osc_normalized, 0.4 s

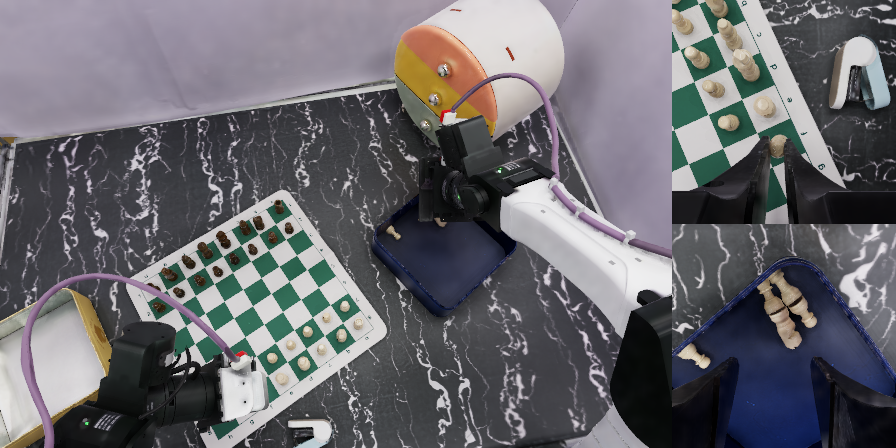R 433 -236 68, 48 -5 -87, -14 -99 -2, 54. L 197 108 75, 1 -82 -57, -100 -1 -1, 11. Camera 144 2 754, 39 -7 -92, -18 -98 0

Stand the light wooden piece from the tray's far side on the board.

[-0.001, -0.002, 0.002, 0.005, 0.003, -0.007, -0.18, 0.001, 0.000, -0.004, 0.003, -0.008, -0.005, 1.00]
